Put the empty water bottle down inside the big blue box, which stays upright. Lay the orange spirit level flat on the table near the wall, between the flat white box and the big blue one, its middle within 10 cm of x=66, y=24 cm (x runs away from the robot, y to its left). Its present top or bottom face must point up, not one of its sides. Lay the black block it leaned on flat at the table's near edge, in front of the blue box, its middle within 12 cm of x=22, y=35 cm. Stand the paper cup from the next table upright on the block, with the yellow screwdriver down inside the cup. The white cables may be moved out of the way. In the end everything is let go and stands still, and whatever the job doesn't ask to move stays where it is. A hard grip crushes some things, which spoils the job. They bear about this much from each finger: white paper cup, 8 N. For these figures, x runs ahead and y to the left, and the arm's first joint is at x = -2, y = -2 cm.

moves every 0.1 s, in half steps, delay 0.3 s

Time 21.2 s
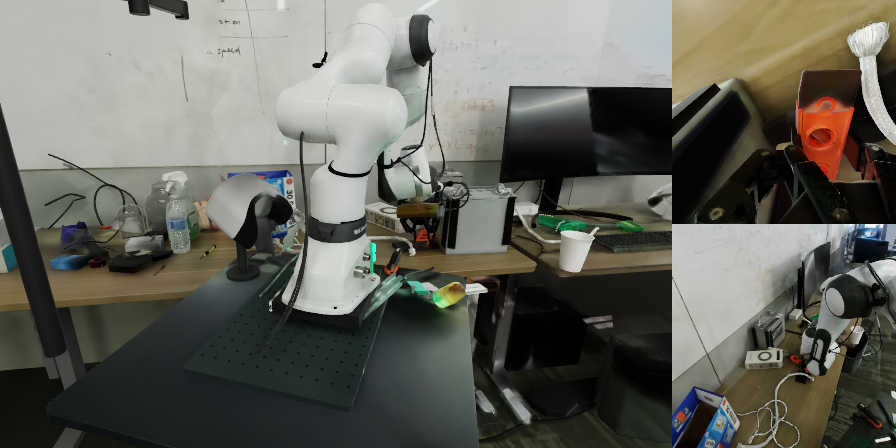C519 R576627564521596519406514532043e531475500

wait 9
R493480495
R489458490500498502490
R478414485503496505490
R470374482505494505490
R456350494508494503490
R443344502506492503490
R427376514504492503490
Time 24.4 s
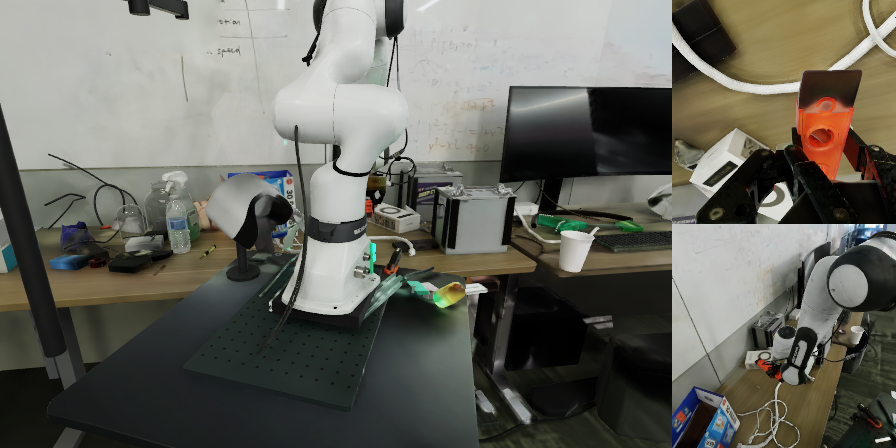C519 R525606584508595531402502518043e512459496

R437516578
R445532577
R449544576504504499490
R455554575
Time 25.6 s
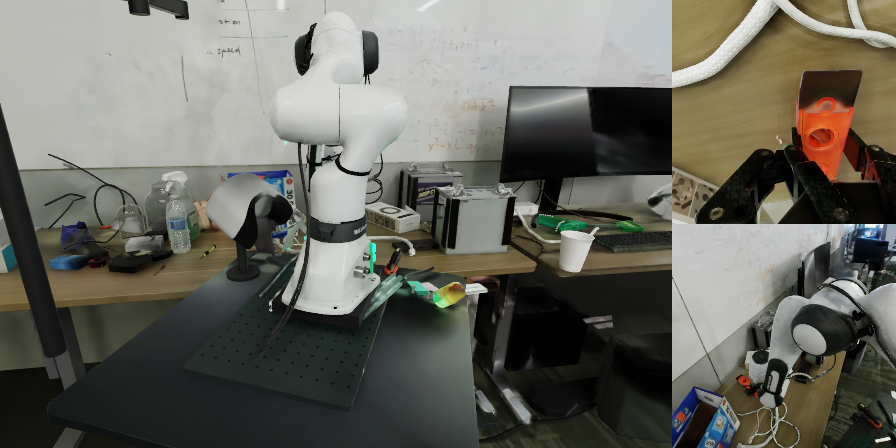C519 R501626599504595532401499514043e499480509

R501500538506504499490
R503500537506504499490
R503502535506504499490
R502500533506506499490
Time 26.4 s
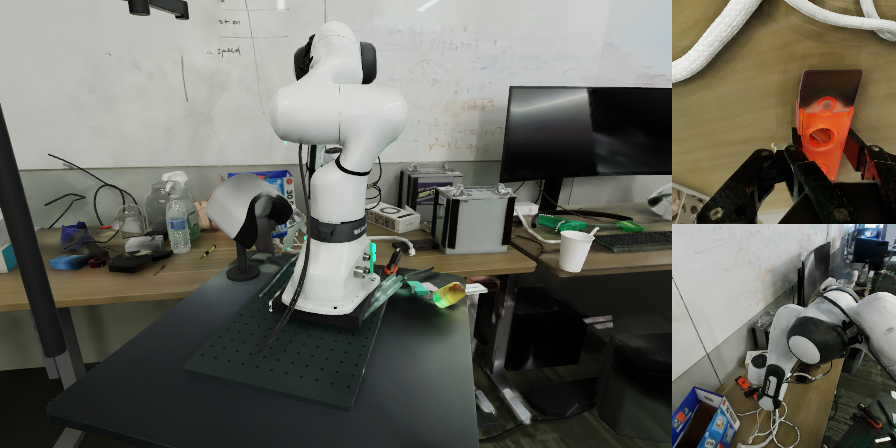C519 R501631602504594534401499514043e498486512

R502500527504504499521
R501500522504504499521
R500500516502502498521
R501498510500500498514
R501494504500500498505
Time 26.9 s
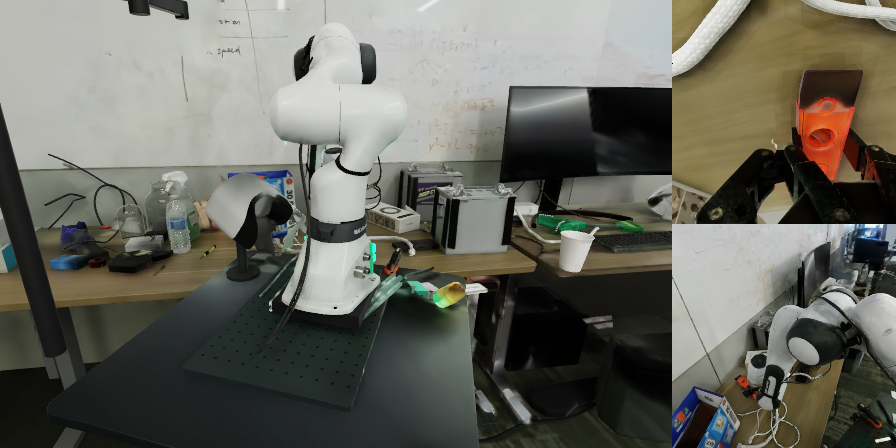C519 R501631604505594535401499516046e498487512

R502490502
R502490498
R501492494
R501492492
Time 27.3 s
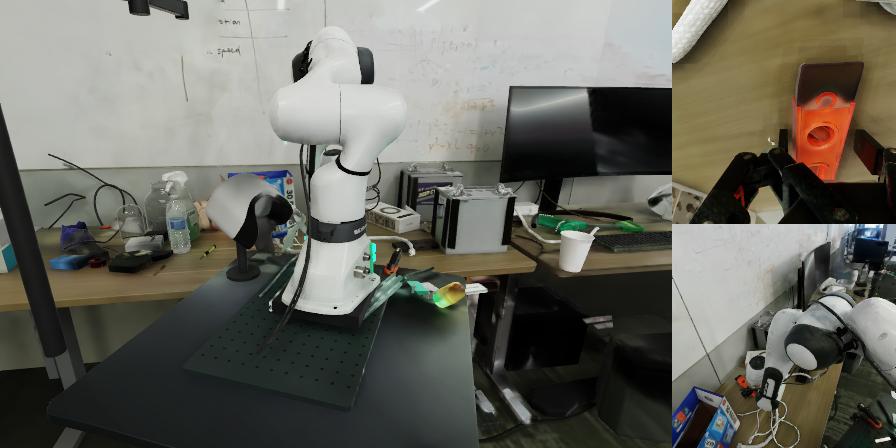C519 R501632606506593536401500516064e497489512

R501494492
R501494492
R499494492
R499494492
R499496492
R501498490
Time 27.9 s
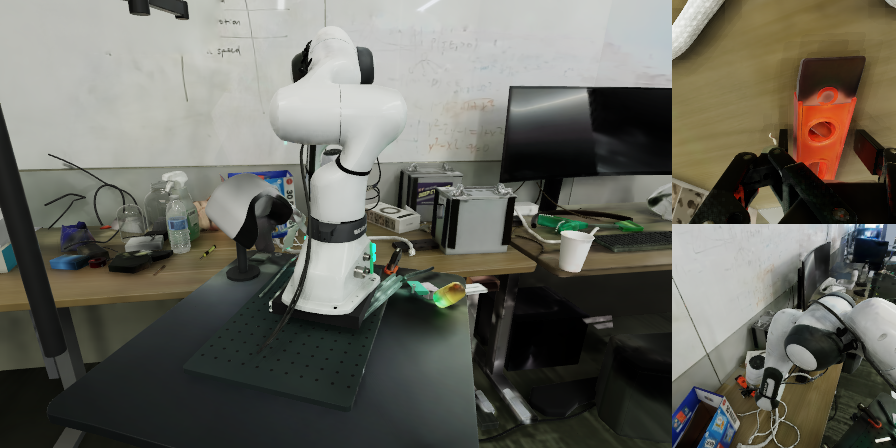C519 R501632606506593536401500516064e497489512

R501498492
R501500494
hold
hold
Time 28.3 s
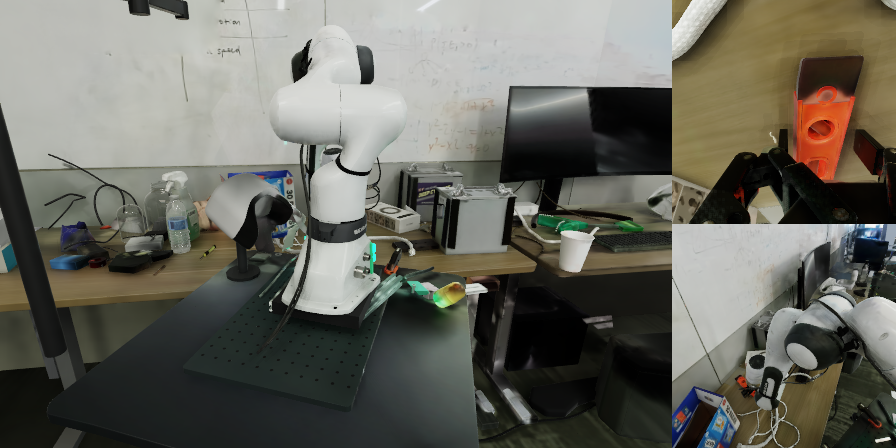C519 R501631606506593536401500516064e497488512

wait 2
R500496500
R500492500
R506450485496496501500
R514412472494492501500
R534404456492490501500
R552410443490488503500
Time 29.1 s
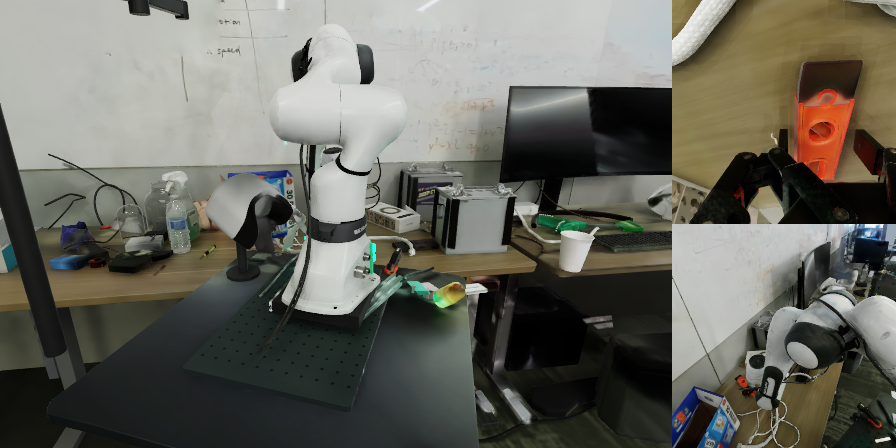C519 R501630605506593535401500516064e497486511

R568438433490488503500
R576464430492488503500
R576480432492488503500
R573488435494486503500
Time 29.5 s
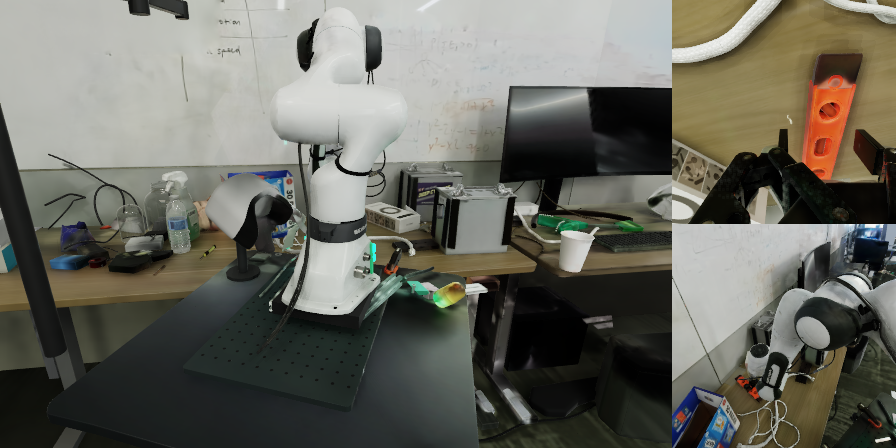C519 R506619601505595532401501513064e502476507

R571488441494486503500
R572486445494488503500
R574482448494488503476
R574480449494488501476
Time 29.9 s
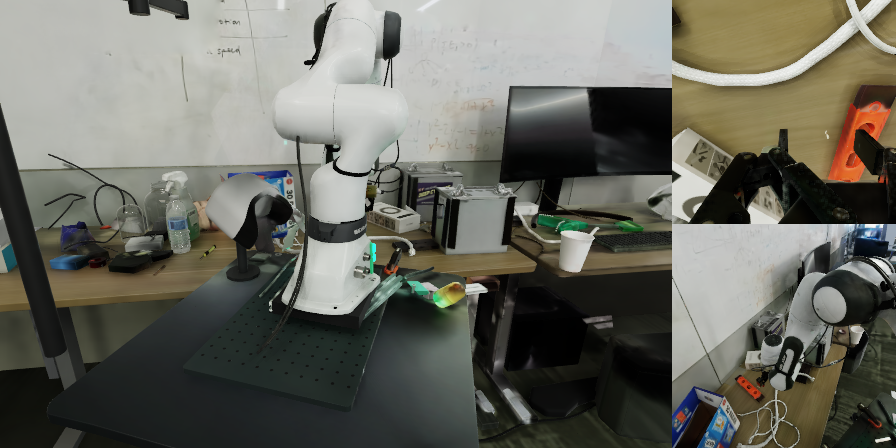C519 R519616590504596527400502508064e513469502

R573480451496488501478
R573480451496488501488
R573480451495488503500
R575480452495488503500
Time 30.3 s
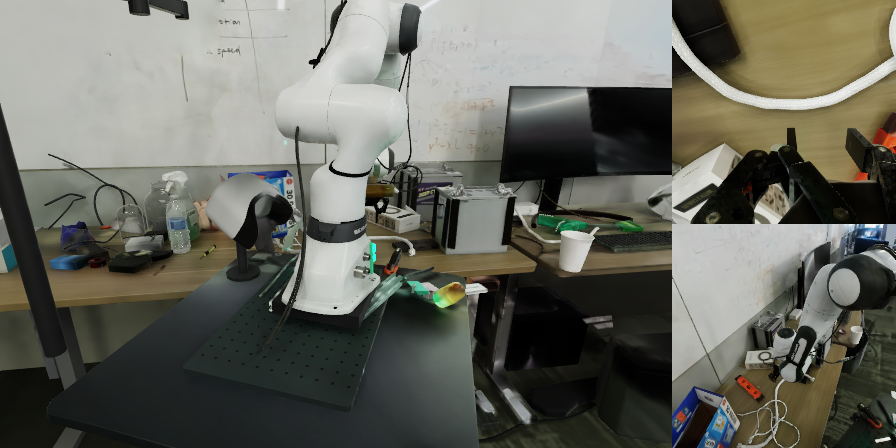C519 R531615581502597523400501504046e523465497

R577480452496488501500
R579480454496488501500
R572482457496490501500
R552484473498492502500
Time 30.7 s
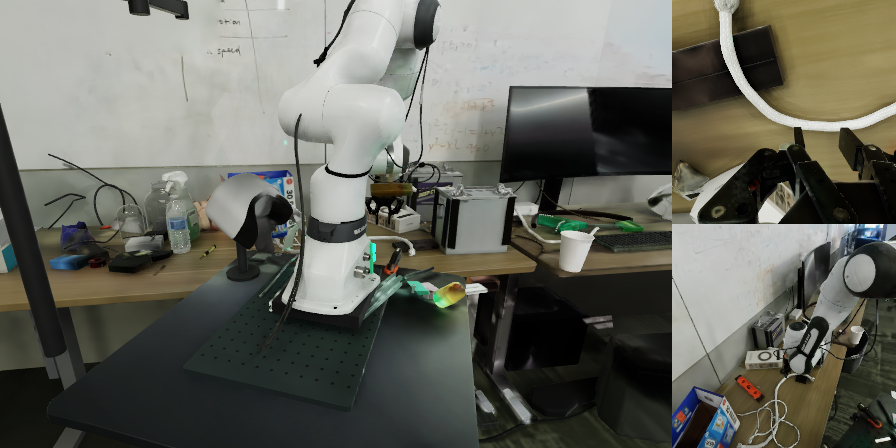C519 R542613573501598519400501499040e532463491

R543484480500492502500
R536486487500492502500
R532488488500494502500
R531488492
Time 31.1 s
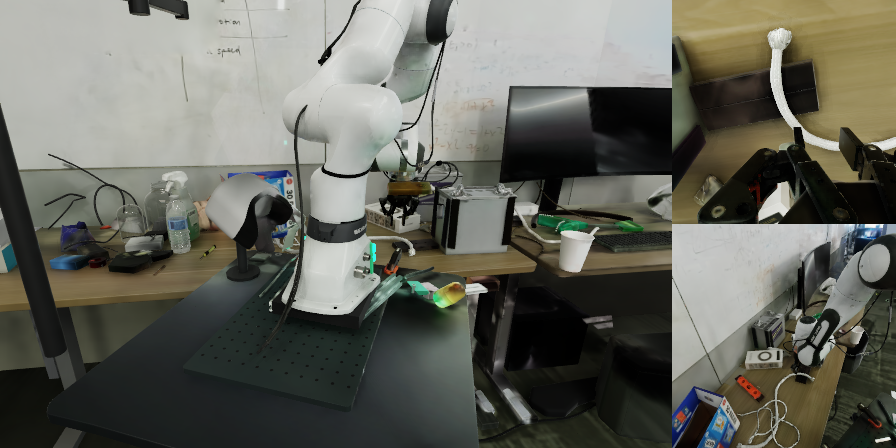C519 R553612565500599515400500495040e538461485

R529488496502496500500
R525488497
R522488501
R520488501504496501500
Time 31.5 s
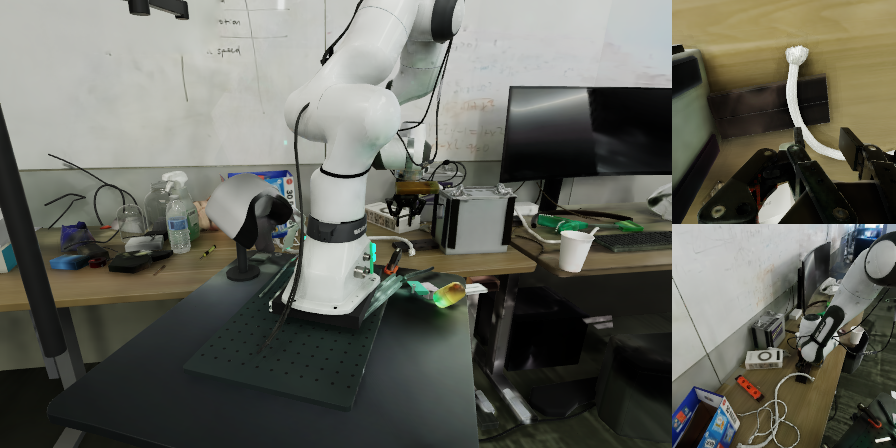C519 R558611561499599513400500493040e541460482

R522488501
R522490501502496500500
R518490504
R511490510
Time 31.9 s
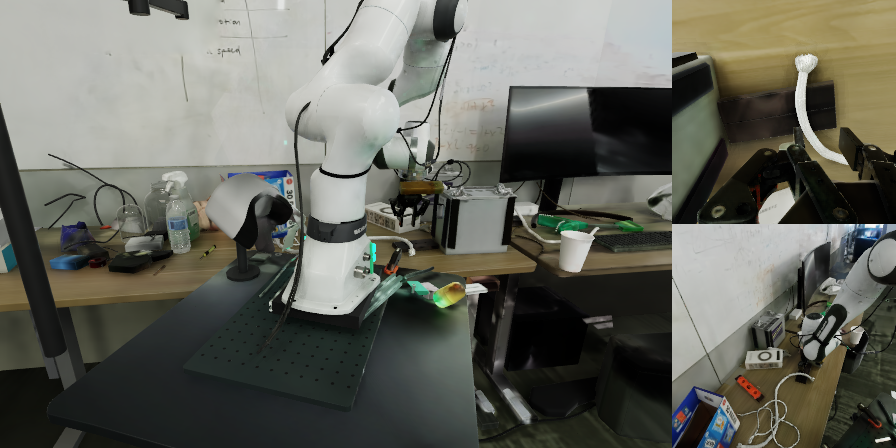C519 R560611559499599513400500492040e542460481

R508490513
R506490515
R508492513
R507496509
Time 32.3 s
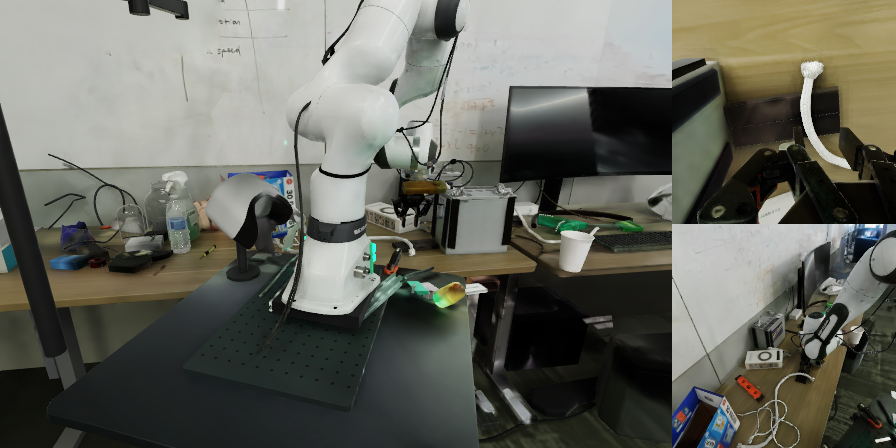C519 R562611558499599512400500491040e542459480

R507498507
R503502506
R501502506
R499502506
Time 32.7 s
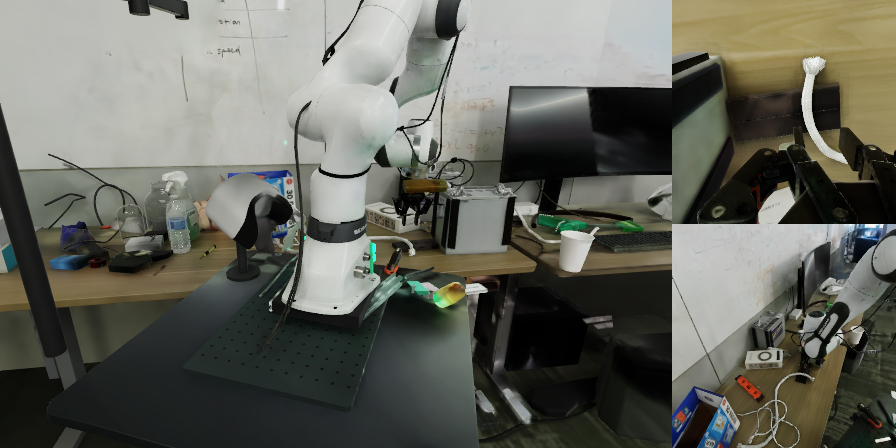C519 R562609559499599513401500490040e543459479

R499504506
R499504504
R500504502
R498506502
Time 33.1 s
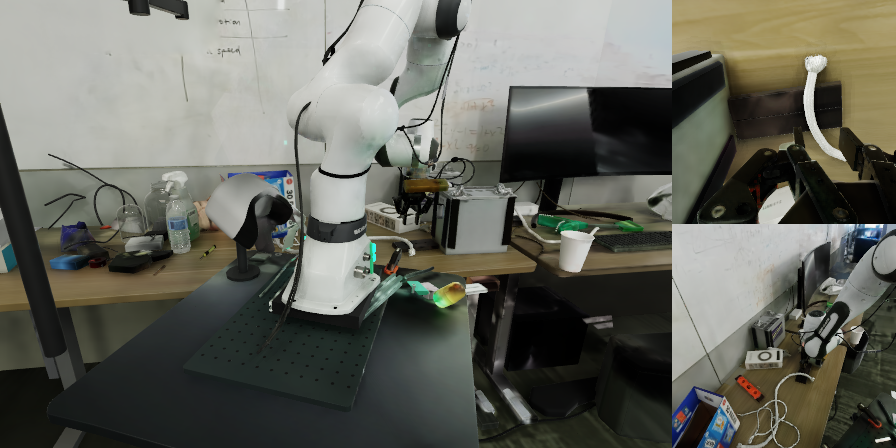C519 R563609559499599513401500490040e543459479

R498506502
R498506502
R500504502
R499502504
hold
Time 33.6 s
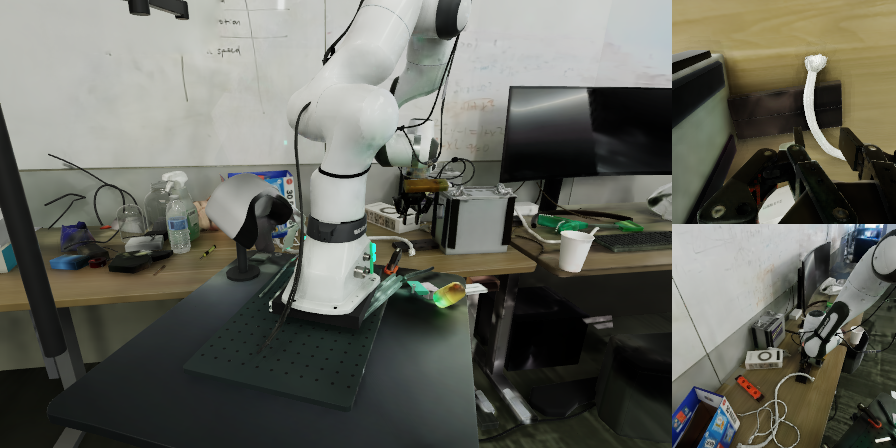C519 R563609559499599513400500490040e543459479

hold
hold
hold
hold
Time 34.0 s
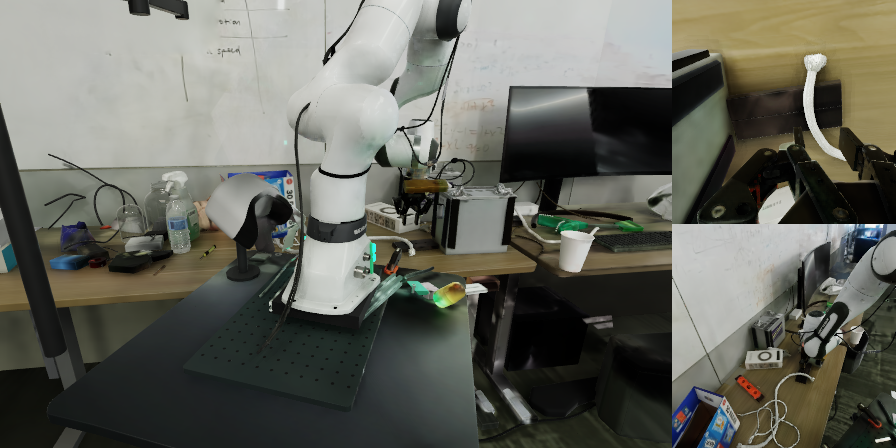C519 R562609560499599513400500490040e543459480

hold
R502514500
R502530502
R501552506500498500500
R501566510
R500568514
R502562514
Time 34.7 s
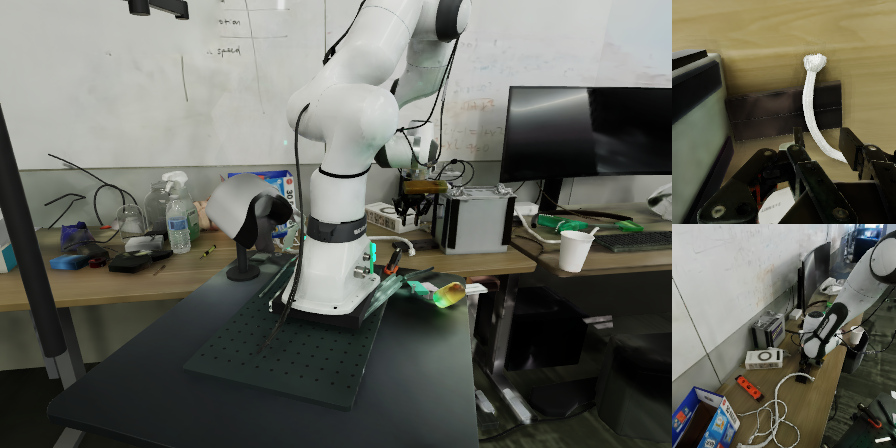C519 R562611560498599513400500490040e543461481

R504552515
R506540513
R508530513
R507524511
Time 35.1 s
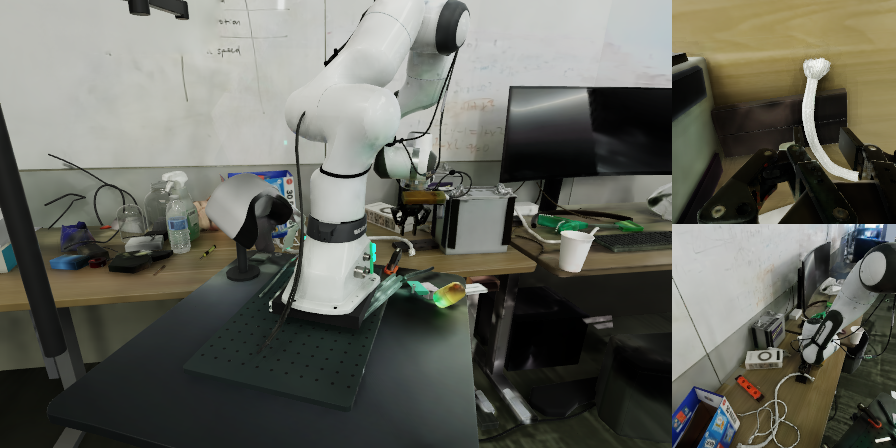C519 R561620560497599512401499490040e545466485

R507522511
R505522509
R505522509
R505518509
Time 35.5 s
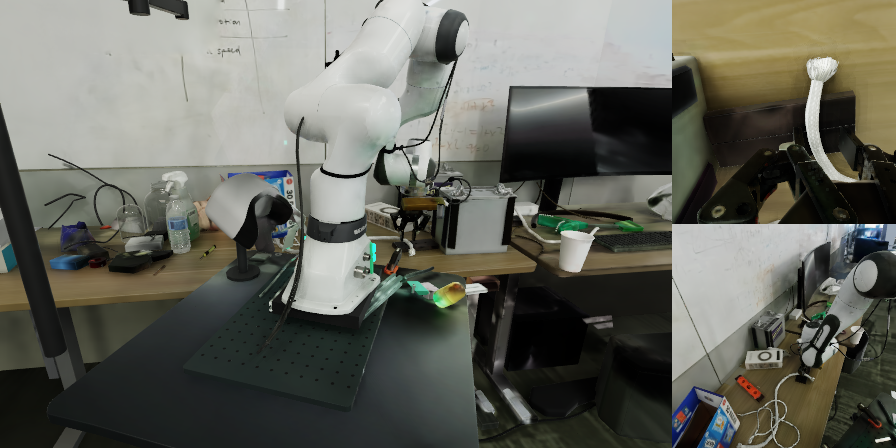C519 R561625561497599512401498490040e546470488

R505512507
R505506507
R505502505
R505500505
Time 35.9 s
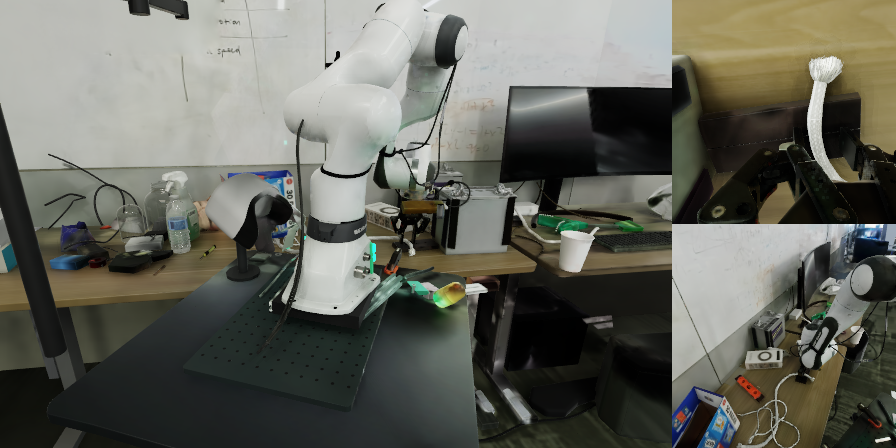C519 R561628561497599512401498490040e546473489

R505500505505498497460
R504502503504498499460
R500502500502500500463
R498502500500502500473
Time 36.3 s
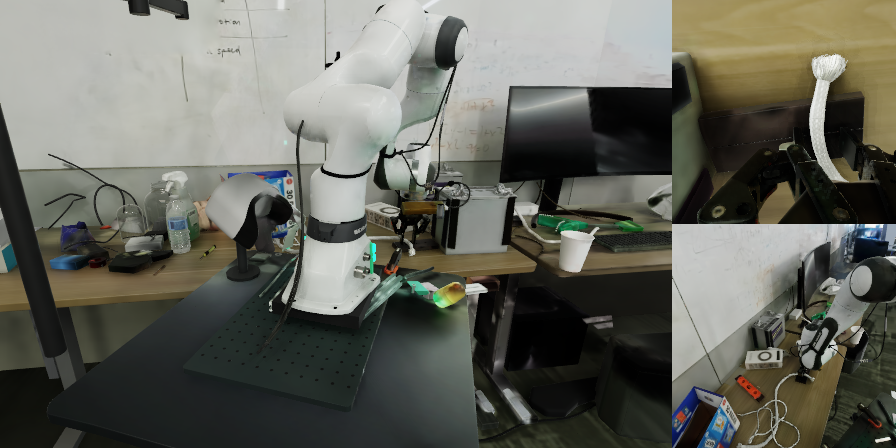C519 R562628562498599512401499489038e546473489

R498500500500502500483
R500498500500502500488
R500498500500500500488
R500498500500500500488
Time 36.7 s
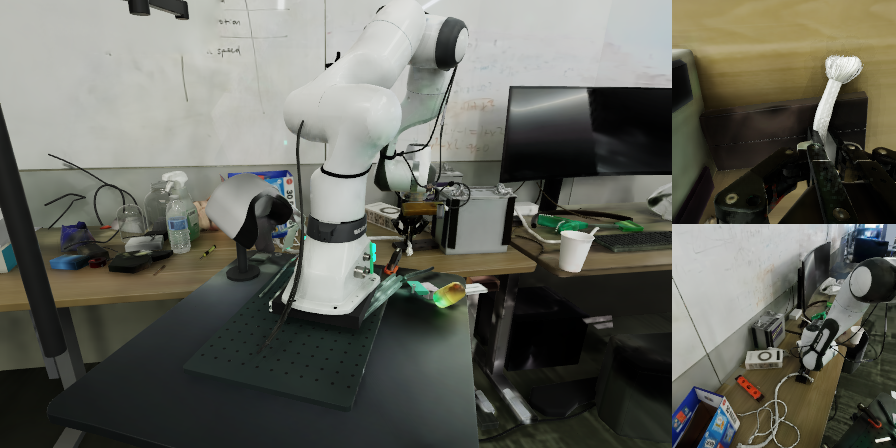C519 R562628562498599513401500488012e546474490

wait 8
R493478493500512500490
R486460486498524502490
R466444469496540501490
R448432451496548501490
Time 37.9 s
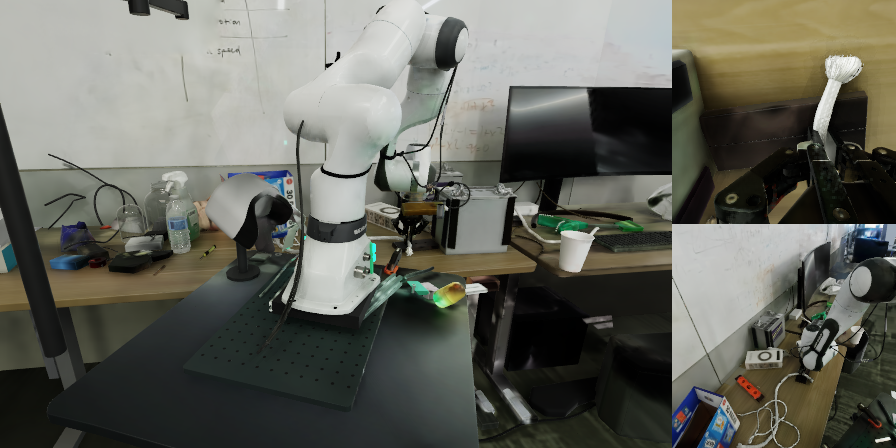C519 R562628562498599514401500489012e546473490

R431444432494554501490
R420458420494556501490
R417476414492558501490
R417488412494558501490
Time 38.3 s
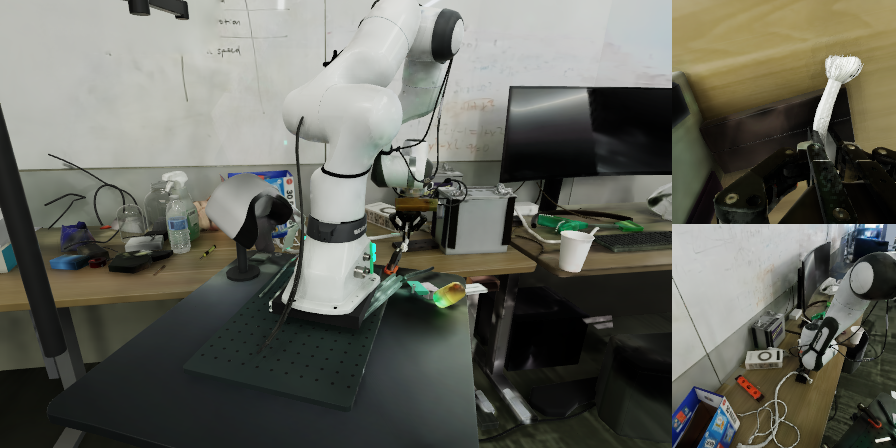C519 R559624561500599514400499507012e542469490

R421498413494560499490
R427502417494556499490
R446500436496542499490
R459504448496528499490
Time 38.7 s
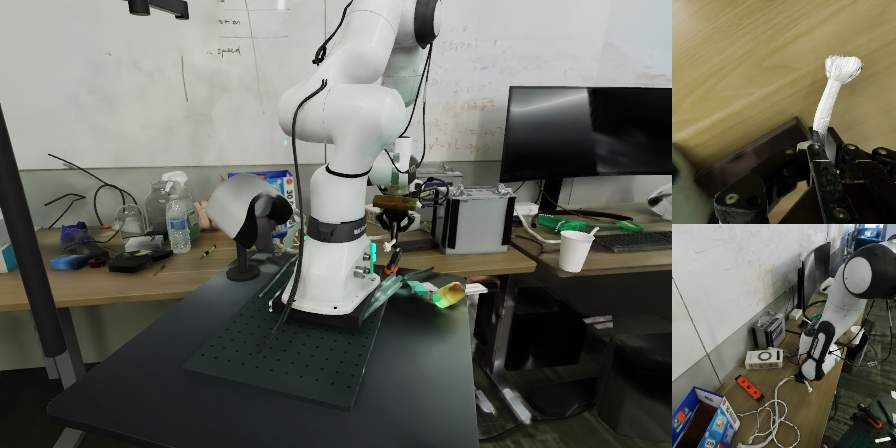C519 R547622552503599510406499535012e530462492

R472508456498518500490
R479512459498512500490
R485512466498508500490
R486516470498506500490
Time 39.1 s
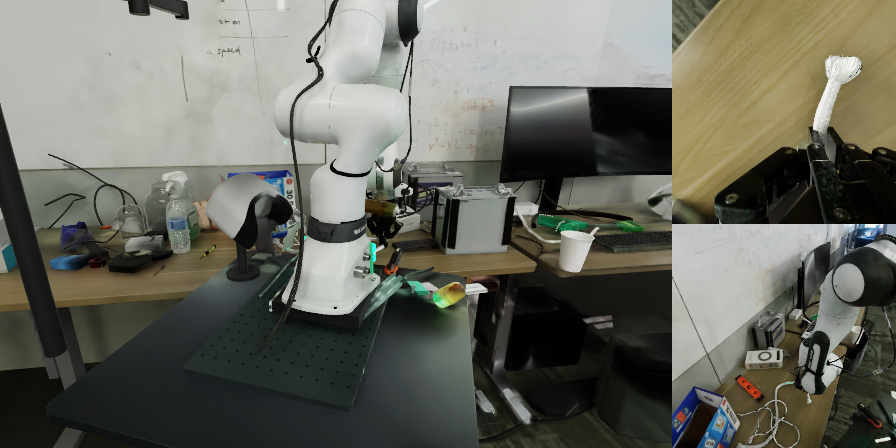C519 R538624544504600508415500553012e521461495

R489520476
R489522478
R491524479
R491522479
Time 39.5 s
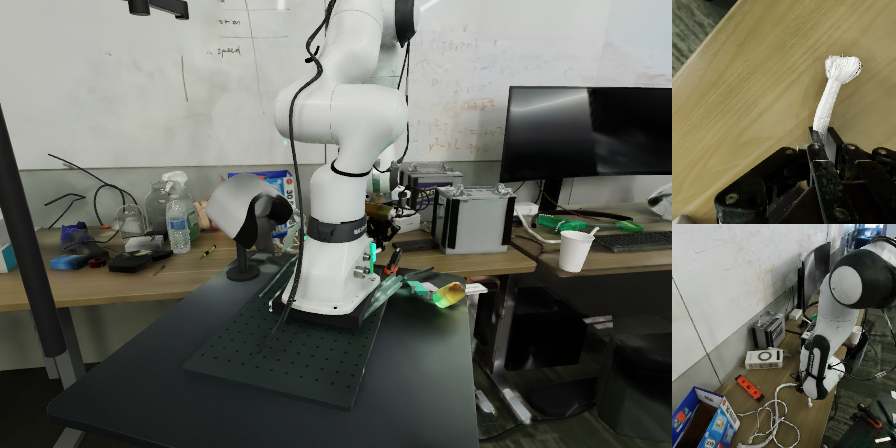C519 R536626541505600508417500555012e519462496

R491522479
R491520481
R494516483
R496510485
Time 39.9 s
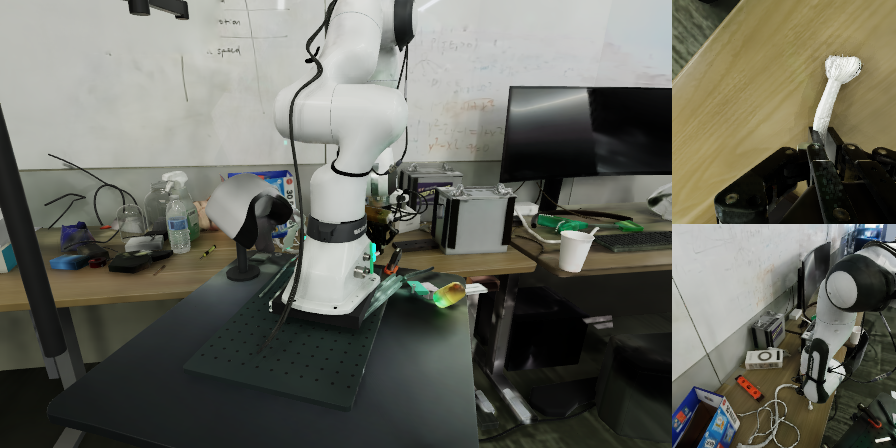C519 R534628540505600508417500555012e519463497

R498506486
R500504488
R500504488498502500524
R500504488498502500524
